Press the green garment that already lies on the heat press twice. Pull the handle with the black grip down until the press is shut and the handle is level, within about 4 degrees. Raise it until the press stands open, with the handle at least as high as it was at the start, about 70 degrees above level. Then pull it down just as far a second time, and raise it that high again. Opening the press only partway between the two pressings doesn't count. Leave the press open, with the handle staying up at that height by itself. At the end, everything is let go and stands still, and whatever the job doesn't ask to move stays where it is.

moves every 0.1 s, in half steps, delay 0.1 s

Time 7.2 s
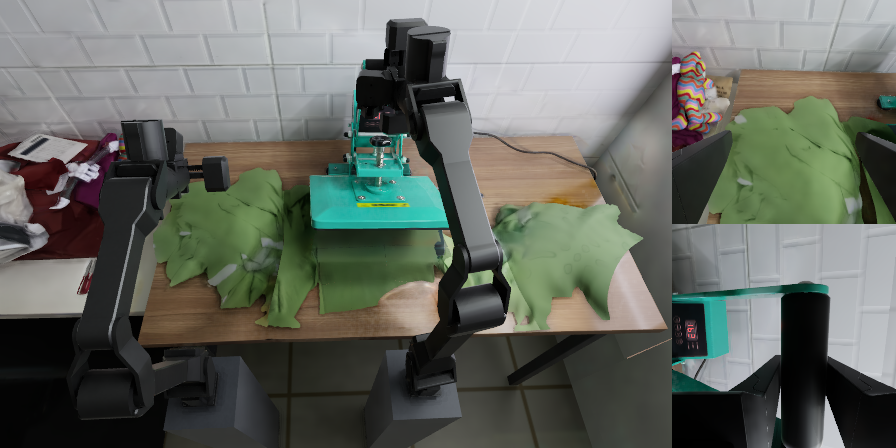C557 R524616412485532594498405532024 L428655380495566575600499507086

R500514473
R497510473
R500510473
R500512473
R497516473
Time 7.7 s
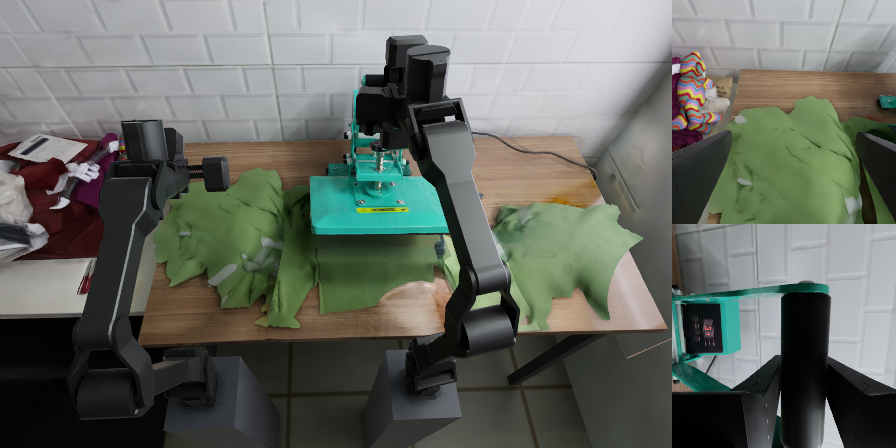C557 R524619406485532594498405532024 L428655380495566575600499507086

R498514474
R498512474
R498514474
R498516474
R498516477
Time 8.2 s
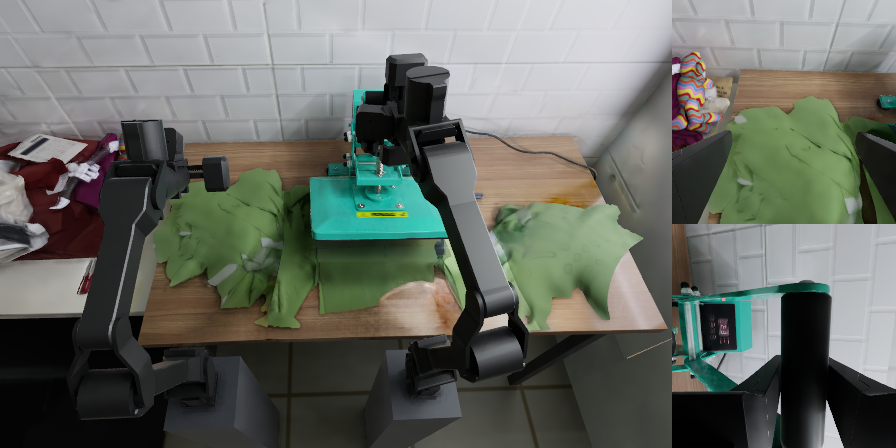C557 R524623399486532594498405532024 L428655380495566575600499507086

R498516477
R498514474
R498518474
R498516477
R498516477
